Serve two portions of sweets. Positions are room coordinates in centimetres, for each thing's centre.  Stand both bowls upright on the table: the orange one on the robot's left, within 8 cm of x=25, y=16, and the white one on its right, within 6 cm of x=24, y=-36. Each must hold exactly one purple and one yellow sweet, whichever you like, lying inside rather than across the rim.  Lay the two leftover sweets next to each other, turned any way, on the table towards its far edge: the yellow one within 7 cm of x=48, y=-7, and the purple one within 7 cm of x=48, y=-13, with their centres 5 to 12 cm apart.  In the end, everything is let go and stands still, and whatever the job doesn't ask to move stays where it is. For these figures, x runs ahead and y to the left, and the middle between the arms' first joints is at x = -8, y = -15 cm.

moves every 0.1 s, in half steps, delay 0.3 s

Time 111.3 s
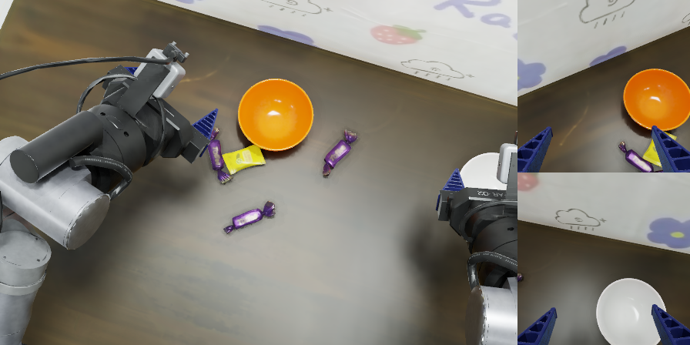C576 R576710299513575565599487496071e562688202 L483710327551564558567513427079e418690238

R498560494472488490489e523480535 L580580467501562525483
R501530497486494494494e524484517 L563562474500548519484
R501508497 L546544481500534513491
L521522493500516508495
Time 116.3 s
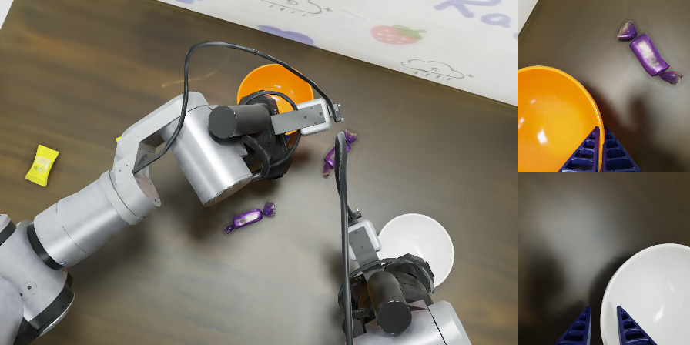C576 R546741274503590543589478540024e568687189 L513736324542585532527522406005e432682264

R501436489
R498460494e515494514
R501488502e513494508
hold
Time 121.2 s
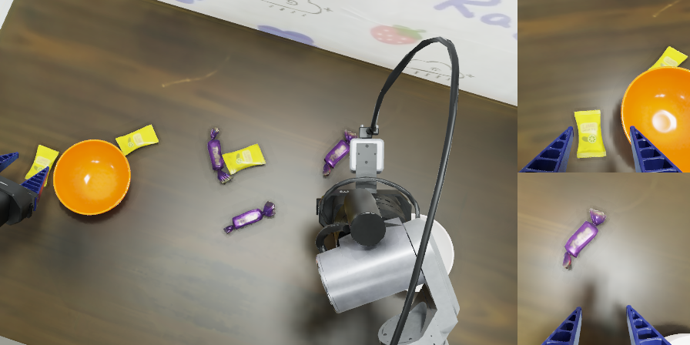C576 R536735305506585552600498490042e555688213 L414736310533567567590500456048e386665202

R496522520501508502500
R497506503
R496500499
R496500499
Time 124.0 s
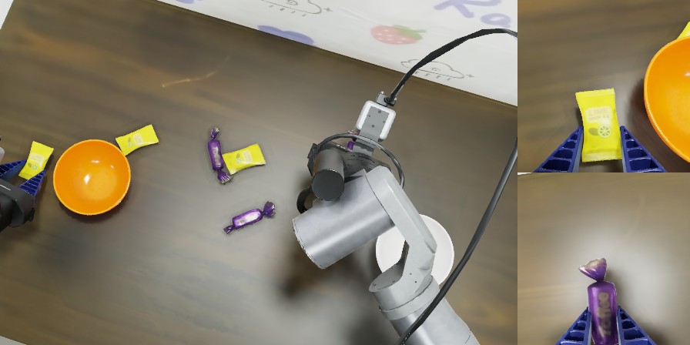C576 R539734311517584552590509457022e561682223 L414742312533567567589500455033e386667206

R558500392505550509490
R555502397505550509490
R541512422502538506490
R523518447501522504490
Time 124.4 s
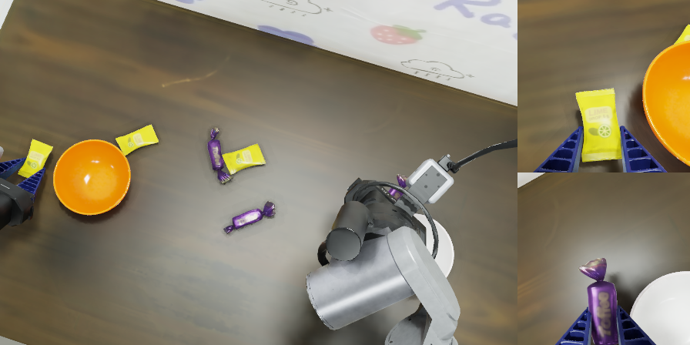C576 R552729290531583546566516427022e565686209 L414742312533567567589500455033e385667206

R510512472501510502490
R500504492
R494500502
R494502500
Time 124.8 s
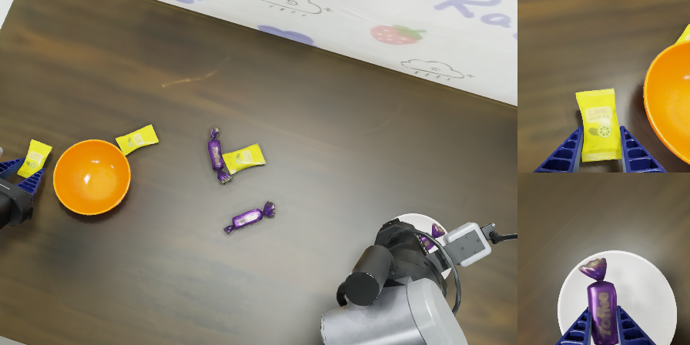C576 R559731278538583540549518415022e565688199 L414742312533567567589501455033e385667206

R494502500
R494502500
R496500501
hold
hold
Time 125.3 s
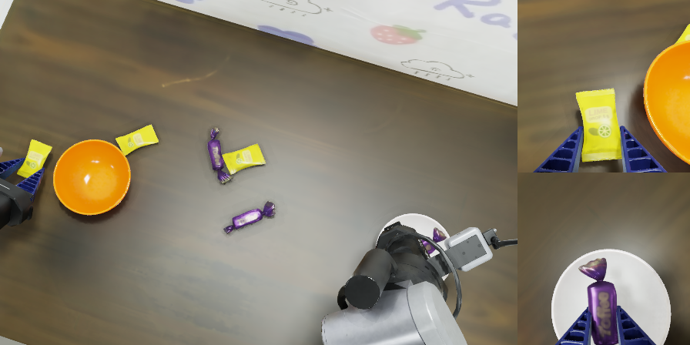C576 R559732278538583540549518415022e565688198 L414742312533567567589501455033e385667206

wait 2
R501524502 L523480507500504500490
R499548503 L547462515500506500490
R502554493 L582438529502508499490
R502544493 L603430533501510497490
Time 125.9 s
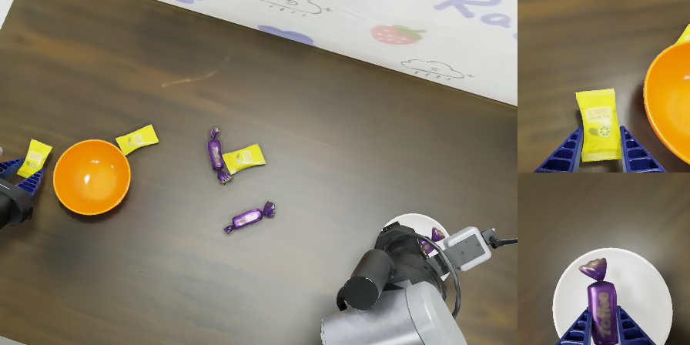C576 R558733279537583542550520416022e565688198 L415741312533568566589501454033e386668207

R503522495500500500514 L620446542503514497490
R503508495500500500513e490504488 L626474542502516499490
R501484497500500500510e488504495 L635488541501516497490
R497466497 L635492541501514497490
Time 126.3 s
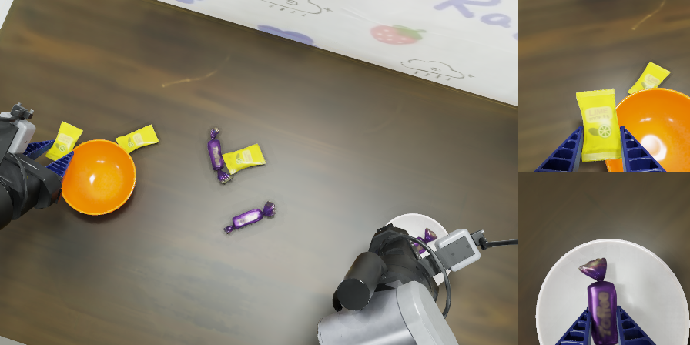C576 R558741278537583541550519416024e565688195 L434730318537568563586501449033e390673213

R498454501 L634498540499514498490
R499450503 L634498540499516498490
R499470503 L632500540499514498490
R499490503 L630500541499514498490
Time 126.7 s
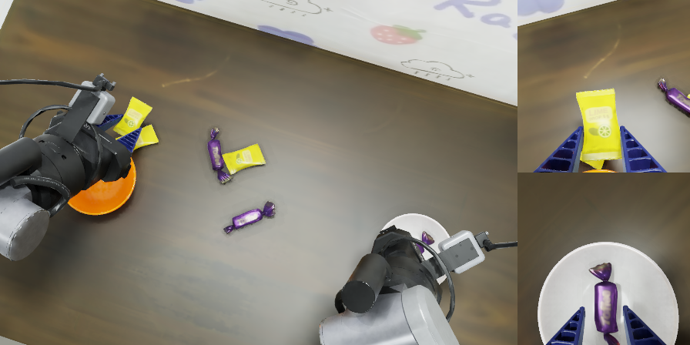C576 R559735277538583541550519416034e564688195 L461729327544567559580501440033e401683228

L627518536499514498490
L622538535500514500490
Re487504498 L608562529500512500490
Re487504498 L590576526500510500490
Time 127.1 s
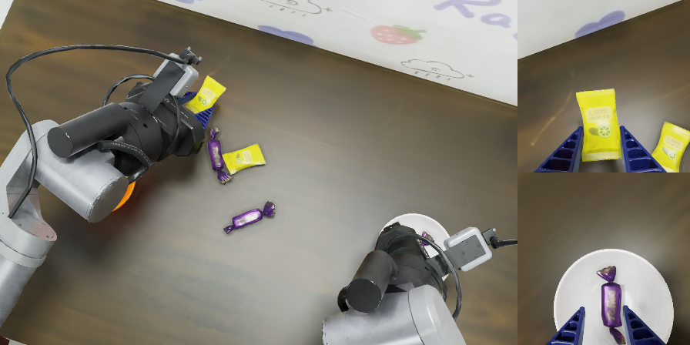C576 R559731278537583541550519416034e564688197 L487730336550567555574500433033e416688244

L550580512498506501490
L522572504e515492522
L506548498e499492517
L501522497
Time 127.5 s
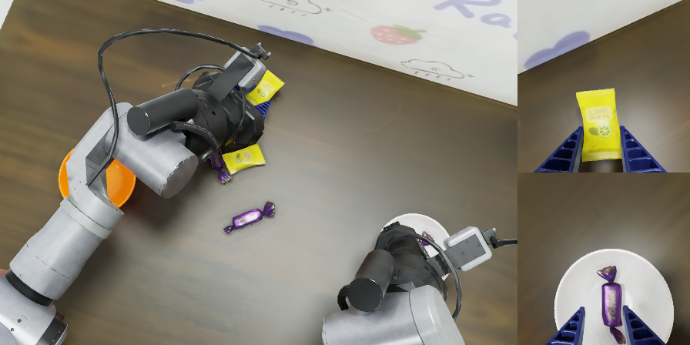C576 R558731278537583541550520416034e563689197 L505743341554566552569500428033e428688252

L504506501500502500514
L504500499500502500514
L499482496500500500511
L495466491
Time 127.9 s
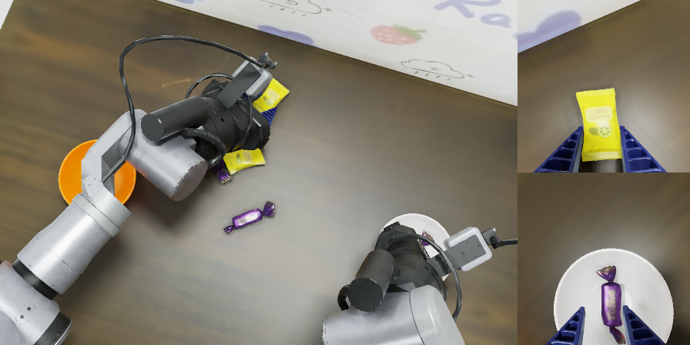C576 R558731278537583541550519416034e563689196 L505750341554567551569500428034e429687254

L473446475498492501509e460502481
L455434456497484503509e451506463
L441442433495478506519
L432454423491470505515
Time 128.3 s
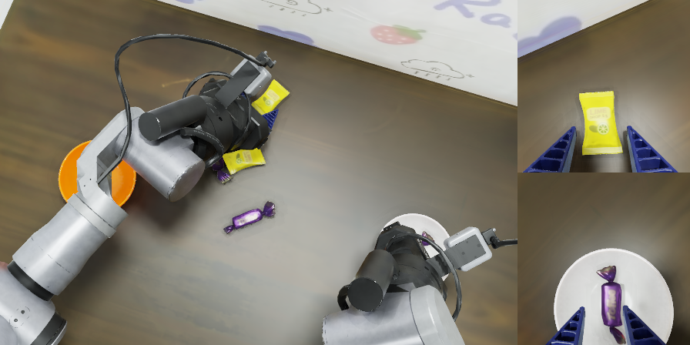C576 R558731278537583541550519416034e563689196 L502743339551568552572499430049e426688251

L429460420490468503522
L429458420490468503516
L427460420491468505521
L430462425493470504515e476496449
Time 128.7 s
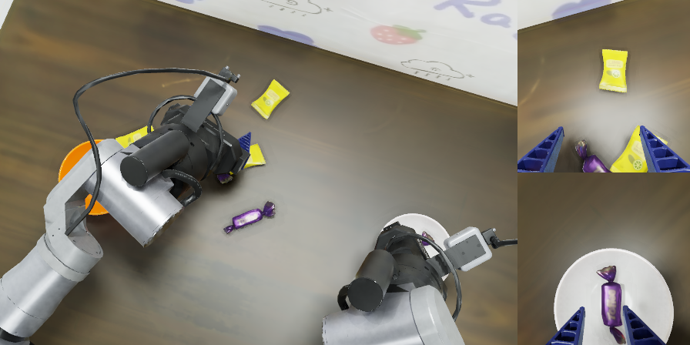C576 R558731278537583541550519416034e563689196 L487733324536573557585500447074e419690238

L452472442492478502514e474492470
L466478458495486504508
L485488480498494501500
L501498491
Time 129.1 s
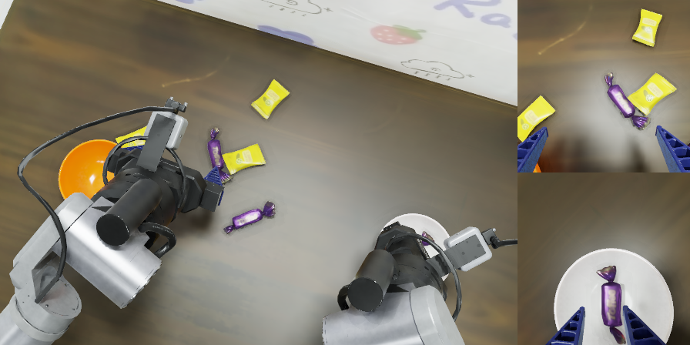C576 R558731278537583541550519416034e563689196 L472727309520578559594500467099e415690227

L504500499
hold
hold
hold
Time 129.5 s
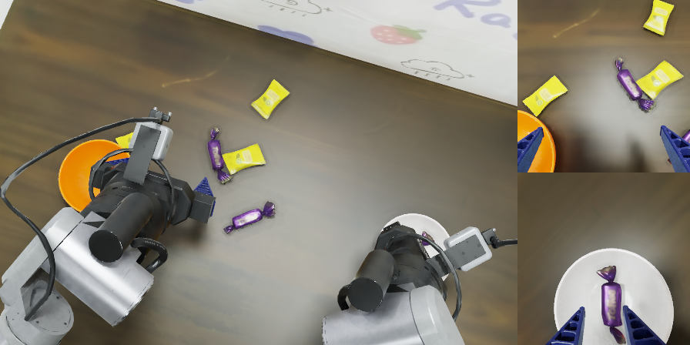C576 R558731278537583541550519416034e563689196 L470725306518579558595500470102e413689226

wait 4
L489512512493514504491
L477524526487528511491
L450534549483542518479
L443544558475554520483
L435544567476552522475
L439546565476552522482
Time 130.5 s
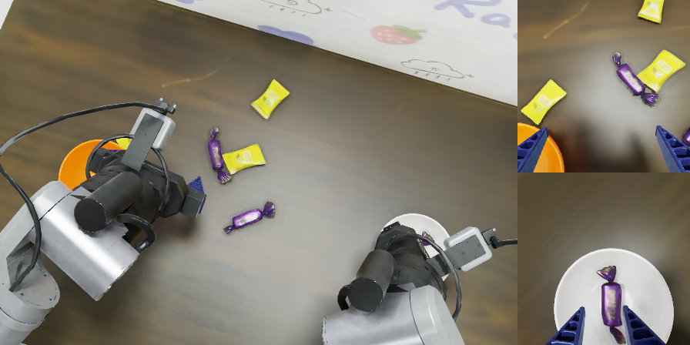C576 R558731278537583541550519416034e563689196 L467730310525586545586502448087e409686236

L452536549480540517484
L463526537485526511491
L481516514492512507500
L491506505
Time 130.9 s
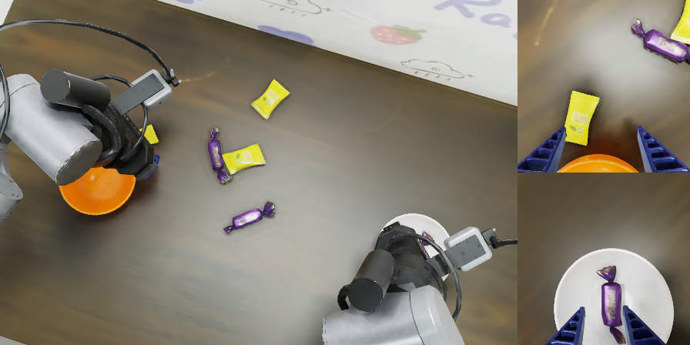C576 R558731278537583541550519416034e563689196 L455738322525595520559502419058e403677255

L499504496
hold
hold
hold
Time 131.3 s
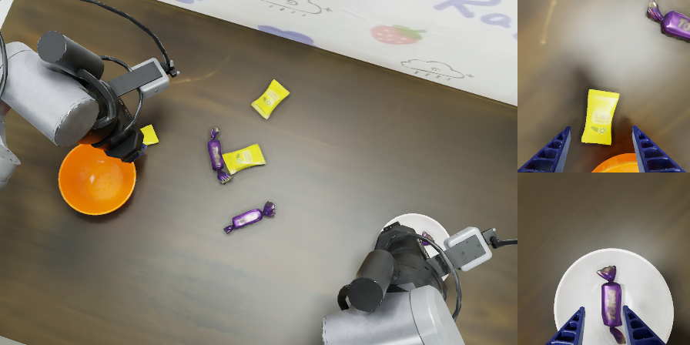C576 R558731278537583541550519416034e563689197 L453740324523596516555500416054e404675261

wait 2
R476492512501484497500 L501524502
R453484525501468496500 L503548503
R425486542504450492500 L503552501
R407494552505438490500 L503544501
R400500550503434491506 L501528502
R404500553505436490506e504492539 L501516502
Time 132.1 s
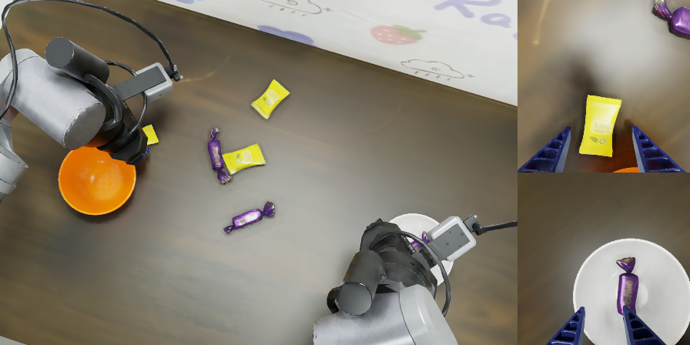C576 R549729283530581550568519429034e564688200 L454748324523596515555500416054e406676260

R404500553505436490505e501490544 L499506504500502500460
R399500551503434491500 L498504501500502500460
R402498554505436490500 L497504497500500500460
R404500553507436489500 L497502497500500500469
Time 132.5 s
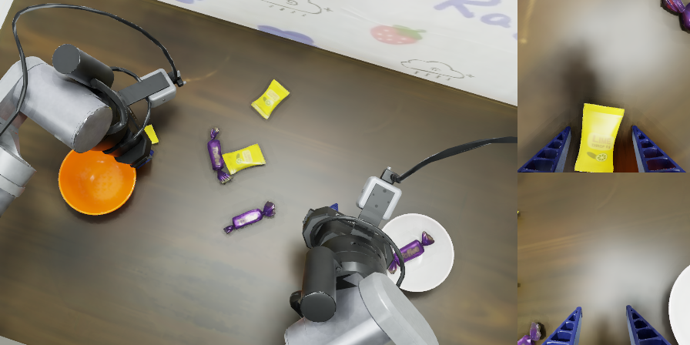C576 R527730294507579562595515471040e565686208 L455751325523596515554500416040e407677260

R402506554505434490505 L497480497498500501469
R404512553505436488505 L497458497498500501469
R412534553505440490500 L490414495507484496490
R414558548503442491500 L480384483512468492490
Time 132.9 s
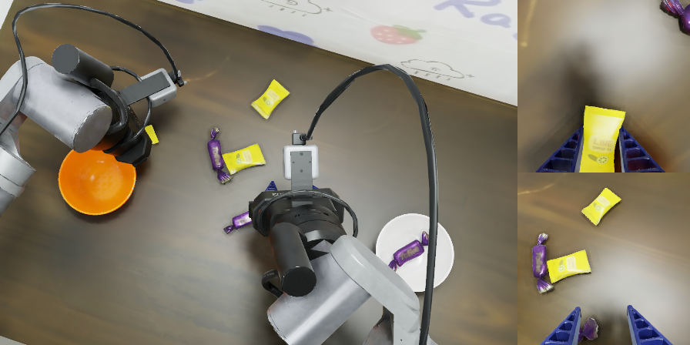C576 R505730305480577561597508522043e565682221 L454750324523596514554499416031e406677259

R444556536501460491500 L464410465519452488490
R464540526502474493500 L456446455523438486490
R485524513501488496500 L451480444520436485490
R499508504 L454492447522438485490
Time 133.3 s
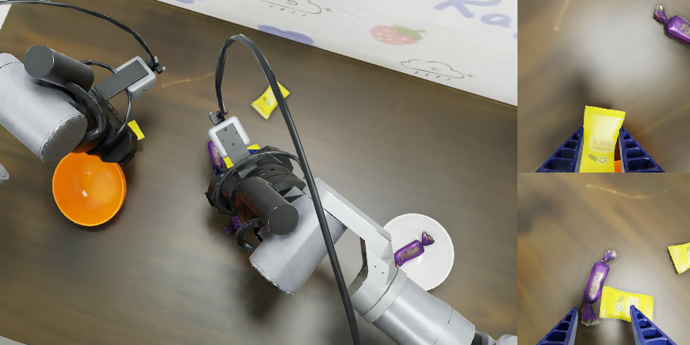C576 R487738314461576552581502559045e560676234 L449732321523593527573502432031e400677250

L463510457515452489490
Re510488512 L478518469510468493490
Re510488512 L489512487505484496490
R505500503 L500502494
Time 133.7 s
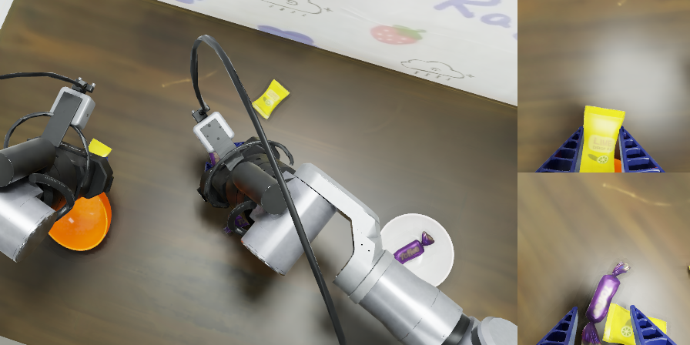C576 R485741316460577550578500563045e558674237 L439731311514586549596501470031e397681227

L501496502
L501496502
hold
L501496502
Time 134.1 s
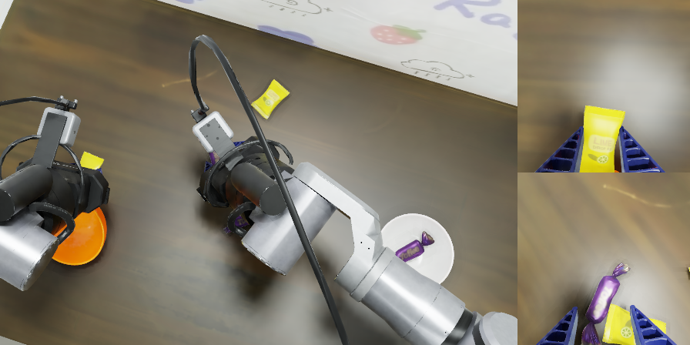C576 R485741316460577550577500563045e558673238 L438732309512585551597500477031e398682220

hold
hold
hold
hold
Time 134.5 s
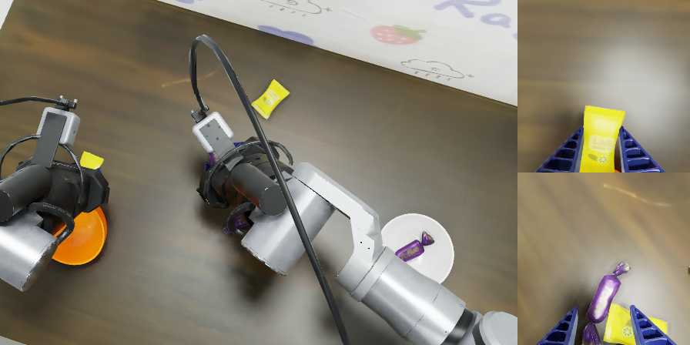C576 R485741316460577550578500563045e558673238 L438732309512585551597500477031e398682220

R495520506 L502502508
R489540512500498500500 L504502513
R487546511 L506504519
R490540509 L509506520
R493526504 L509506522
R494514502 L507504523
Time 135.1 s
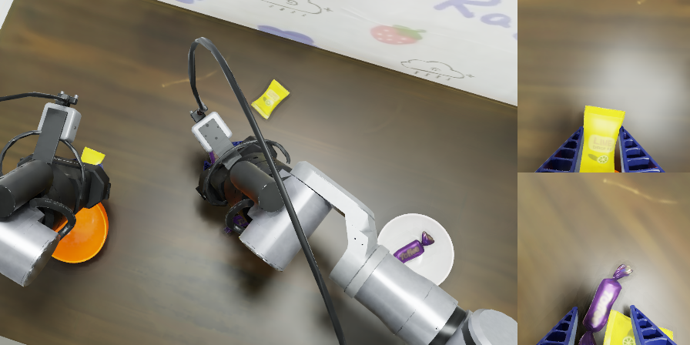C576 R483748318459577550577500564045e555673239 L439732311512585552597500477031e399682222

R496504499500500500460e504490511 L506500519
R497500497500500500460e508488512 L507496515
R502500499502498499470 L505498509
R498500501500498500479 L501500502
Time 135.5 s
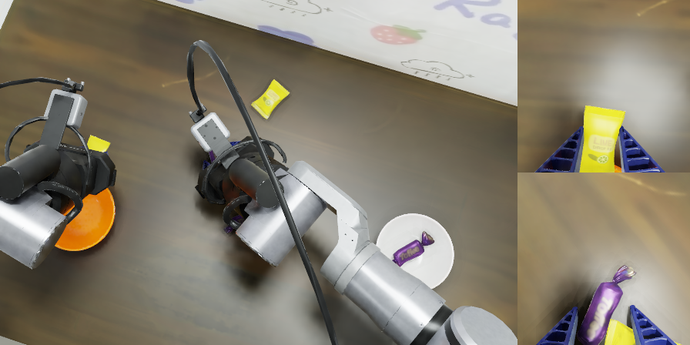C576 R482751319459577550578501563031e552673240 L440732316512585552597500477031e400683226

R497486499500498500479
R497472499500500500479
R499456503
R499448504
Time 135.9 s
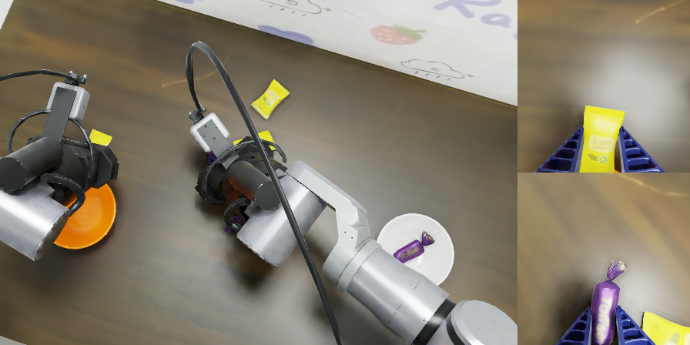C576 R483751318459577549577500564022e554672241 L441732317512585552597500477031e401684228

R499466503e517480514
R498488501e509486510
hold
hold
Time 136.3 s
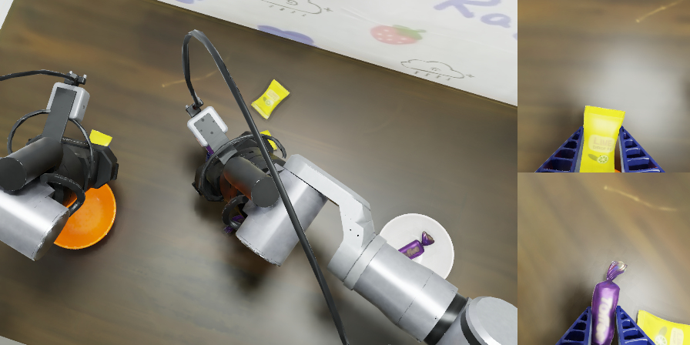C576 R482742319459577550577500563022e556670242 L441732317512585552597500477031e401684228

hold
hold
hold
hold
R527498512503508501490 L493500477500488506490
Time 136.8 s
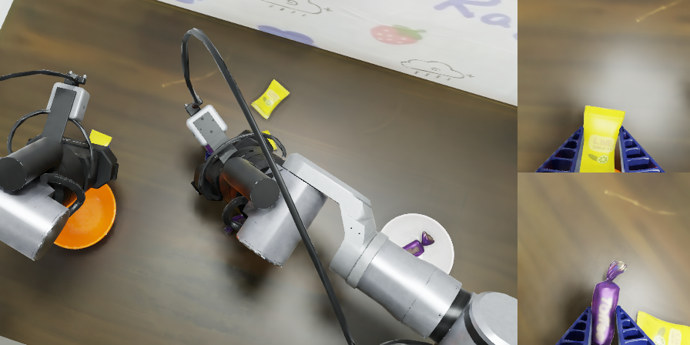C576 R482742319459577549577500564022e557669243 L441732317512585552597500477031e401684228

R553496523508518504490 L485500452500474513490
R589498535510528505490 L484498423501464516490
R603496541513534507490 L477496407502456520490
R615494546513536507490 L487498420500466515490
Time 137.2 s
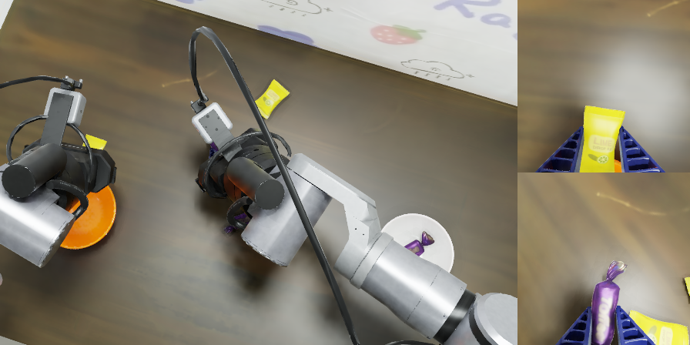C576 R488742322462575554581499559022e560670241 L438732312502585552599506487031e404685224

R612496542513536508490 L495498445499476511490
R611500545513536508490 L498498473500488506490
R604510538511534507490 L506498494
R569532525508520504490
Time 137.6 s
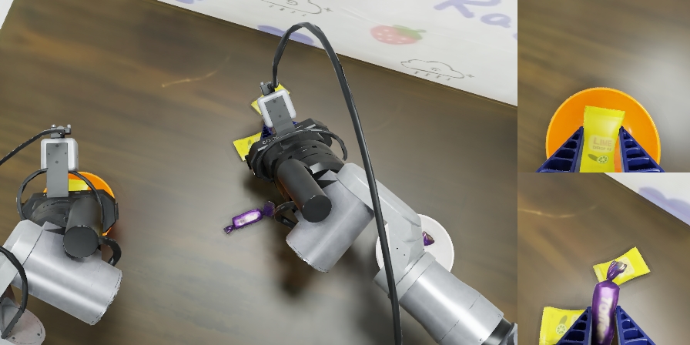C576 R511740332474566570593498536022e567673234 L433732296476583550597519515031e411688216

R530556507503508501490
R506544498
R503522497
R497506499500500500514
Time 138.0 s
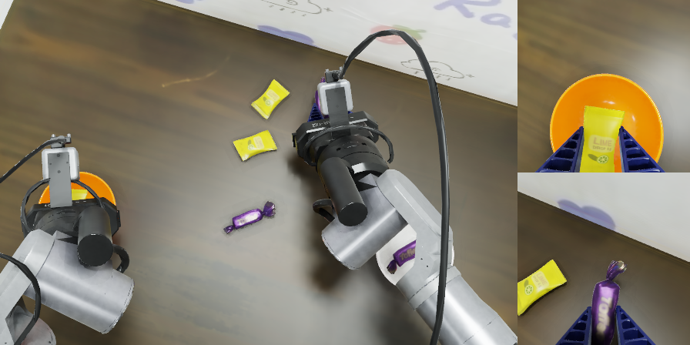C576 R526745337483561578598500521022e567676230 L433732295476584549597520515031e412688214

R496502499498500501514
R498482492498500501511
R500458487
R463460463498494501517
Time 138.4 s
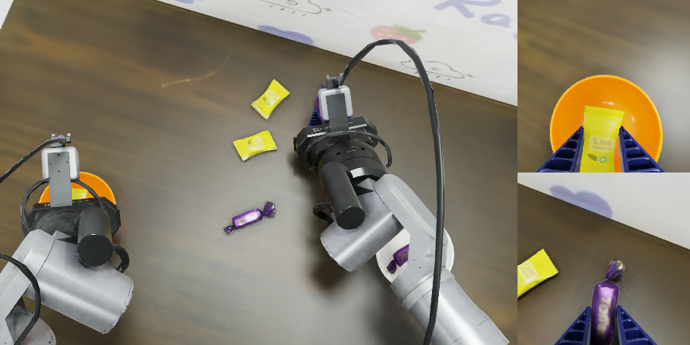C576 R526748337484562577598500520033e566677229 L433732295476584549597519515031e412688215

R424470444496486499517
R392492436494480500530
R387506439493480498522e463522491
R406512448493484498520e465520494
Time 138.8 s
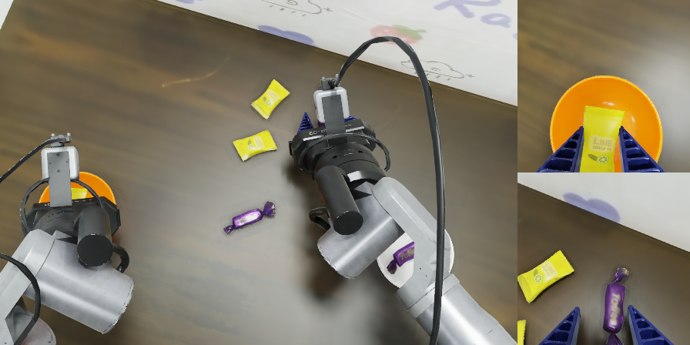C576 R519740330481563575597499525050e568677227 L433732296476583549597519515031e412688215

R432508463494488502511
R469506482497494499506
R488500495
hold
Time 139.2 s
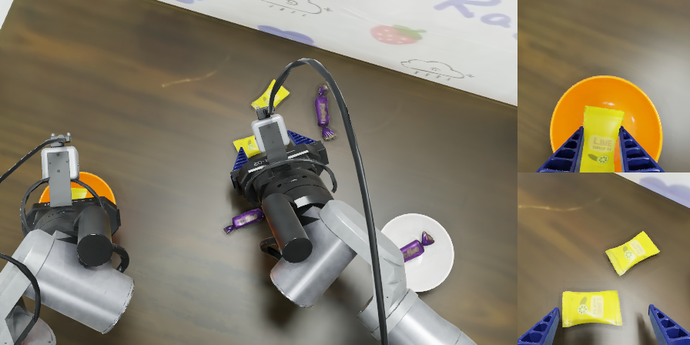C576 R501742320473567569593500536081e563680226 L433732296476583549597519515031e412688215

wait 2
R497520505500508500500 L494532502
R497540511499516503500 L490564503
R497548509497512503500 L488570495
R501542510 L494556495
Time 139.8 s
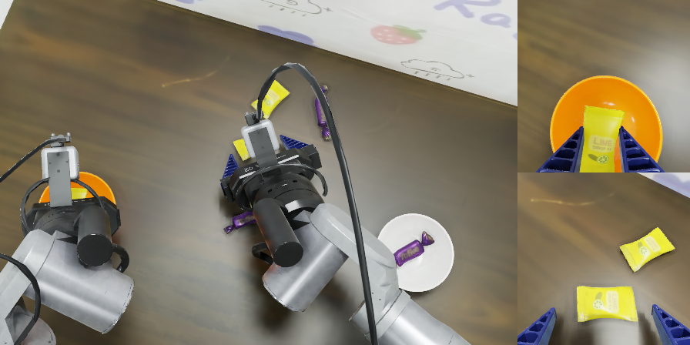C576 R499743321475566570594499535082e561681226 L434733297477583551597518515031e412688214

R502528508 L497530497500500500514
R501516504 L498510494500500500513e482494508
R499506503500500500460e504490513 L499486496500500500510e480494515
R499502498500502500460e509490514 L502466499
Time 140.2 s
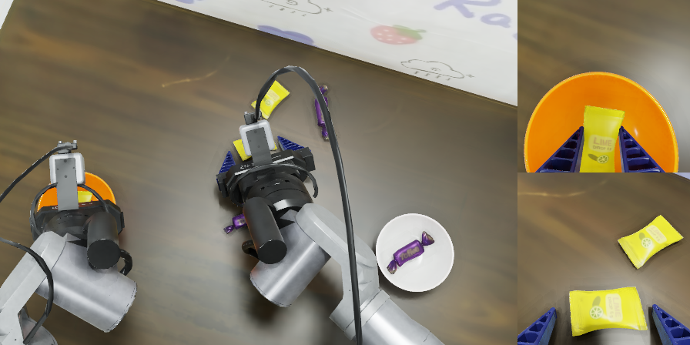C576 R499751322477567571595501530082e556682227 L432744297476583550597519515032e411687212

R504502499499500498460 L489444493496500487500
R504502499499500498460 L473428488493500473500
R504488501499500498460 L446452481493498458500
R501476497500500500460 L431484475489496447500
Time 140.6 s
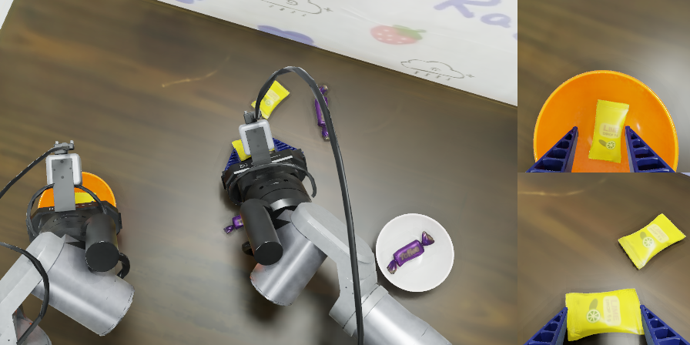C576 R498751323477567571596501530061e556681228 L432738295480585548598515515042e406684211

R501456504 L430496476489494459495
R499448503e524480517 L440498483492494469495e465452461
R497464505e516484518 L464502492496496487500
R497488503 L484502497
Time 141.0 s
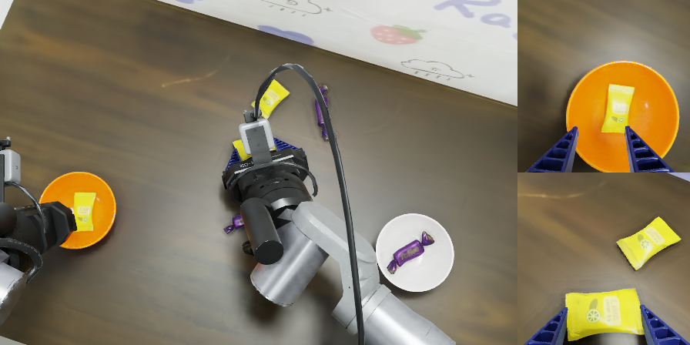C576 R499747322478567570595500530061e558680229 L423732291510590542597483514041e396676204

R501500497
hold
hold
hold
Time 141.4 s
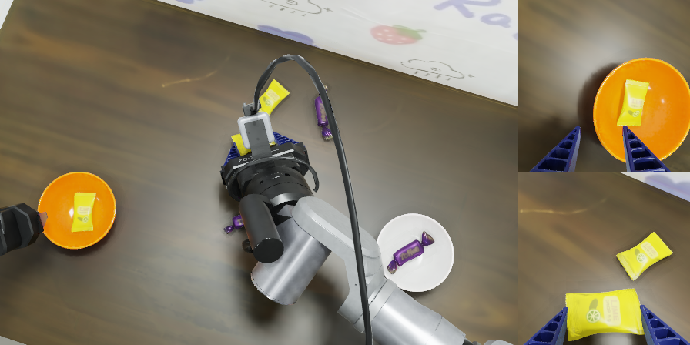C576 R498742323478567571595500530061e560678231 L419732290514590541596477516038e392671201

hold
hold
hold
R519482488497510503490 L502526506
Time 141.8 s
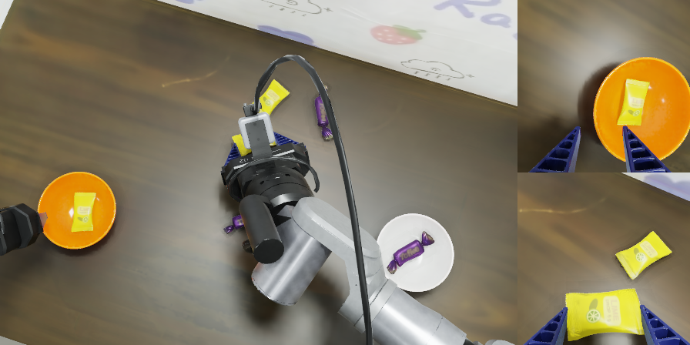C576 R498742323478567571595500530061e561678230 L419732290514590540596477516038e393672201

R536464474495520506490 L504552511
R558446459494532508490 L506556511
R571436446493540511490 L506548511
R585450438492544513490 L504532507500500500488
R591470429492548513490 L505518503500500500487
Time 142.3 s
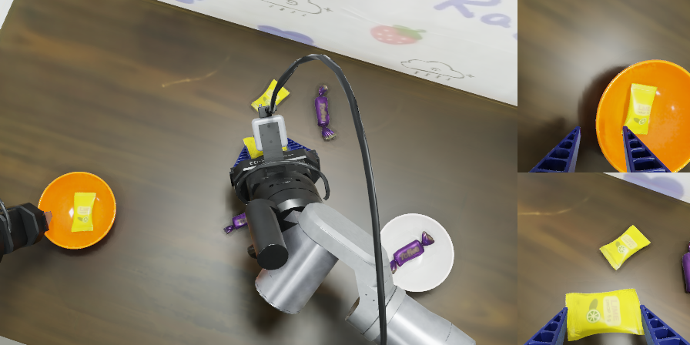C576 R507736317486569571599504515061e564679226 L419740291514590541596478516038e394673202

R597490428490552514490 L503508501500500500467
R594498426490552514490 L503504501500500500473
R601500426489552512490e502520428 L503502501500500500488
R599500427490552514490e499518429 L500500500
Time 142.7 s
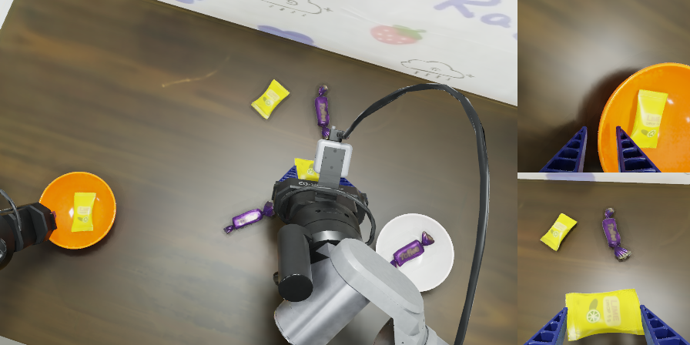C576 R526729303505573568597513479061e570682215 L419744292514590541596478516012e396675203

R597500428490554516490 L500486500
R599500429489552512490 L500472500
R575504445492538509490 L501456502
R551506463495526506490 L501446502
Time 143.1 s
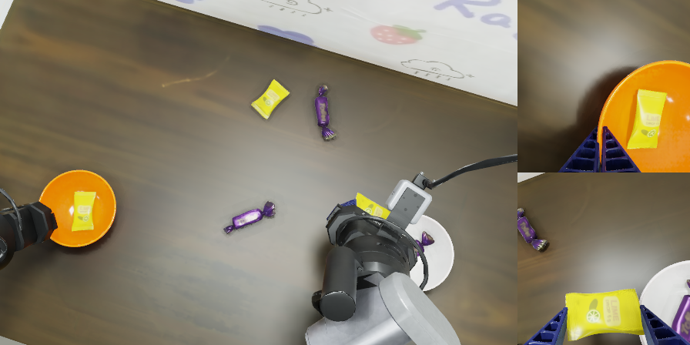C576 R547729288522580556579518442061e571685202 L420743292514591540596478517004e395675203

R525506480497514503490 L501466502
R509502495 L501488502
hold
hold
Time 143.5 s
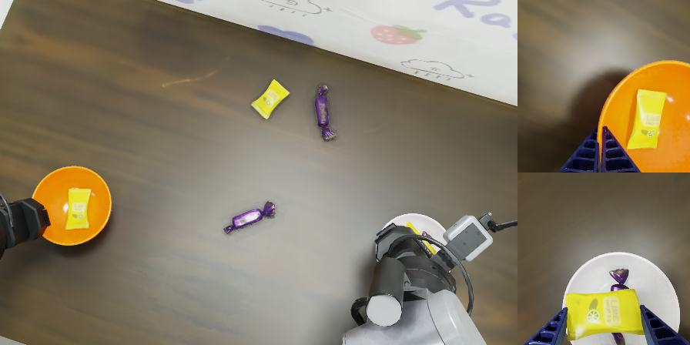C576 R559730279529583547565519426061e572685196 L420735293514590541596478516004e393674204

hold
R501520497 L516500531
R501538497 L533502559
R501540496 L552504591
R501532497 L558510605
R499516498500500500514 L542532575
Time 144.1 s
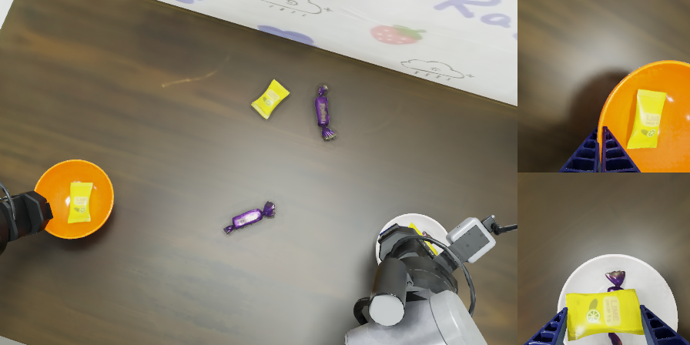C576 R559734279529583547564519426061e572685194 L423735298514590540596478517004e394676211

R499506498500500500513 L521556533
R500488500500498500510 L506546506
R499476498 L503520501
R501448504 L501506502500500500520
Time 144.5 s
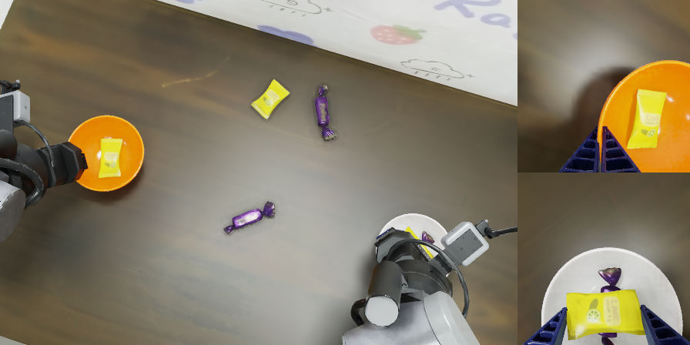C576 R559737279529583547564519426072e572685193 L431741313514590541596477516004e398682226

R499430504 L503504501500502500520
R500438508e495502523 L501500502500502500514
R498454507e493504517
R497476503 L499470496
